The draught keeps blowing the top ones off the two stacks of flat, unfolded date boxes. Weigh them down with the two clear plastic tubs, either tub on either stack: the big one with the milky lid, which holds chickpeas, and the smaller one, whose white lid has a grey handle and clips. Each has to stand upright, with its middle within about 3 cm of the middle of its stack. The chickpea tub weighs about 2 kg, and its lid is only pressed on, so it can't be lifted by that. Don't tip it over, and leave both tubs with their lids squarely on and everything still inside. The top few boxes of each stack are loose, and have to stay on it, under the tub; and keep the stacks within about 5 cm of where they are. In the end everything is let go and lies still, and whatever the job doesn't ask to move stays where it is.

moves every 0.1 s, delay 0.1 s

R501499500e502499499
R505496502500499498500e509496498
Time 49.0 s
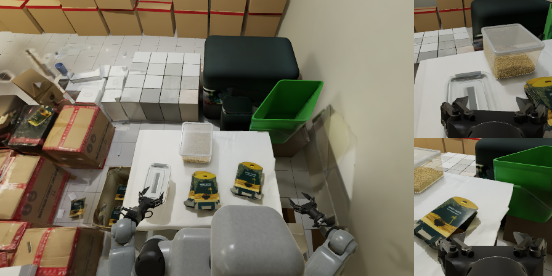C562 R631779311474559576594499533090e592758188 L436775316525557578595501469089e429734171

R512491504500498496500e518490496
R517487507500498494500e528484494
R520483510500497492500e536478493
R520479513500495491500e543472494
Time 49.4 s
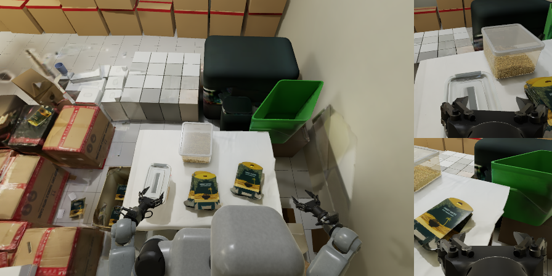C562 R635775314475559577593493535090e600753187 L436775316525557578595501469089e429734171

R520474519499494490500e551466497
R518471525499493489500e556459501
R512469532500491489500e558453507
R505470538500490489500e559448514
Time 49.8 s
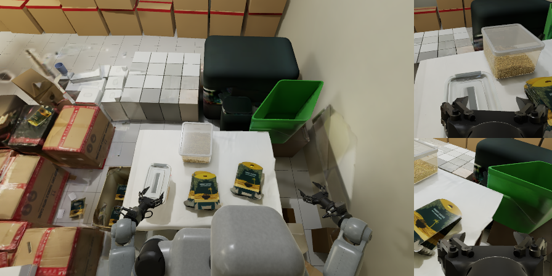C562 R641766321477561576590483541090e616743186 L436775316525557578595501469089e429734171

R495471544499489490500e558444522
R484474550499487492500e556441532
R472479555499486493500e552441542
R461486557498486494500e546442552
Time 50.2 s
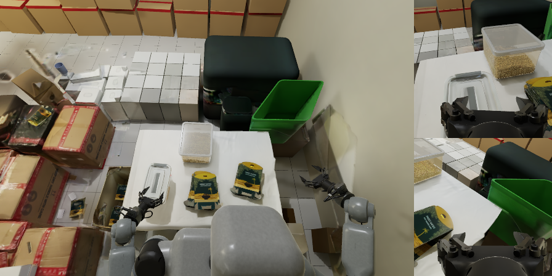C562 R638752341473562573579471554090e640719197 L436775316525557578595501469089e429734171

R447492558498486496500e540444561
R436501558497486498500e532449569
R425510554496486500500e523455576
R417518548495486502500e514463580
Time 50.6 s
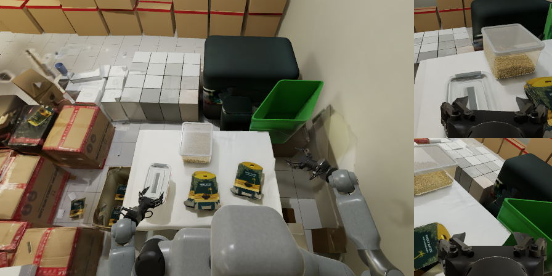C562 R617748364463564567568469567090e653699221 L436775316525557578595501469089e429734171

R410526540494487503500e505471582
R404534533494488504500e497481583
R402537524493489504500e490488580
R403540514492490505500e484495576
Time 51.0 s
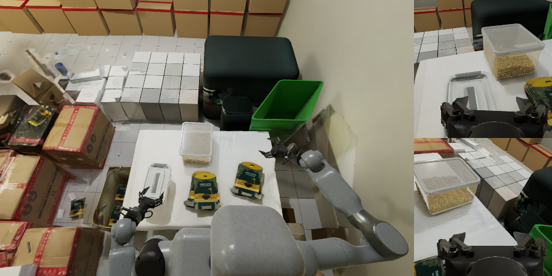C562 R582757379450565557559477578090e654688251 L436775316525557578595501469089e429734171

R405540506492491505500e479501570
R410539499492492505500e476506563
R416537493493493505500e474510555
R426533490493495505500e474512547
